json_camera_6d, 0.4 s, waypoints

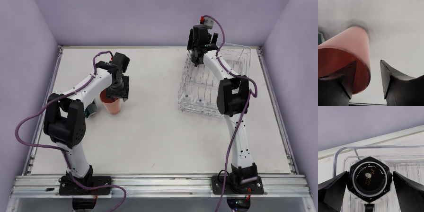R 214 -306 1143, 22 -49 84, 97 22 -13, 78. L -179 -33 1008, -6 19 98, 100 2 6, 41. Camera 968, 1 -49 -87
{"right": {"position": [0.214, -0.306, 1.143], "rotation": [0.127, -0.842, -0.525, 0.966, 0.224, -0.126], "gripper": 0.078}, "left": {"position": [-0.179, -0.033, 1.008], "rotation": [0.013, -0.981, 0.195, 0.998, 0.024, 0.057], "gripper": 0.041}}

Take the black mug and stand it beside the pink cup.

{"right": {"position": [0.215, -0.307, 1.137], "rotation": [0.127, -0.837, -0.532, 0.966, 0.226, -0.124], "gripper": 0.037}, "left": {"position": [-0.179, -0.046, 0.983], "rotation": [0.014, -0.980, 0.200, 0.998, 0.027, 0.061], "gripper": 0.050}}
